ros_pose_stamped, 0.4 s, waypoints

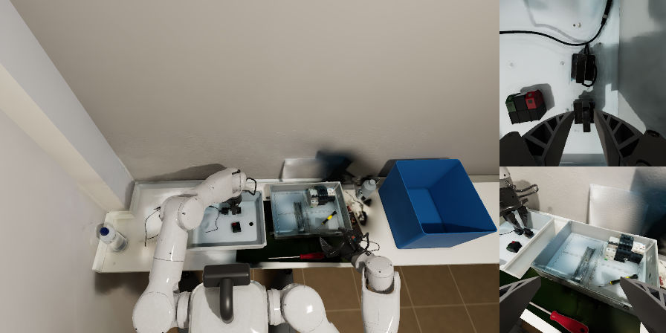R 261 -399 260, 74 34 -58, 40 -92 -2, 89. L 482 -8 82, 0 0 -100, 100 -2 0, 33. Camera -92 -48 1341, 54 -3 -84, -4 -100 1
right_pose: {position: {x: 0.2608, y: -0.3989, z: 0.2599}, orientation: {x: -0.870, y: -0.179, z: -0.449, w: 0.102}}
right_gripper: {position: 0.0893}
left_pose: {position: {x: 0.4815, y: -0.0076, z: 0.0824}, orientation: {x: -0.713, y: -0.701, z: 0.001, w: 0.002}}
left_gripper: {position: 0.0332}

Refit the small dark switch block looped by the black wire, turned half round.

right_gripper: {position: 0.0891}
left_pose: {position: {x: 0.4800, y: 0.0396, z: 0.1017}, orientation: {x: -0.739, y: -0.674, z: 0.002, w: 0.000}}
left_gripper: {position: 0.0338}
